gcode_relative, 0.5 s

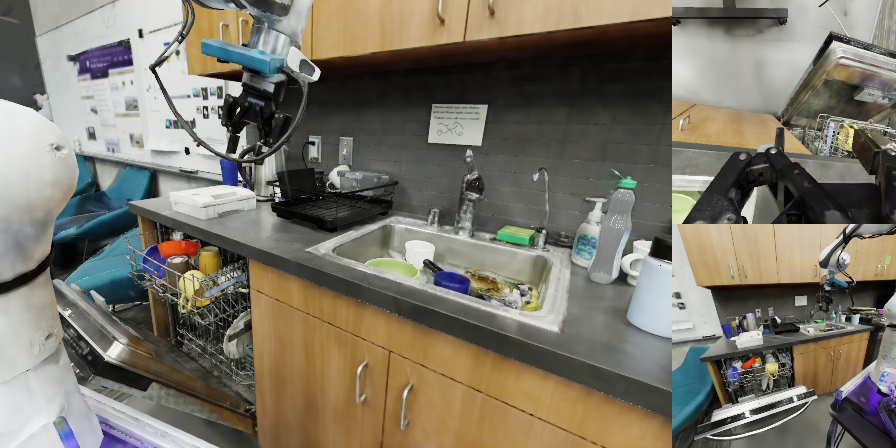R -35 -389 250, 26 14 -95, 96 -9 25, 64. Camera -411 143 306, 32 -90 -28, -94 -34 3

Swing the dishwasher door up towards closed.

G91 G1 X67.4 Y17.6 Z-24.8 A-1.5 B1.3 C-1.0 S0.0
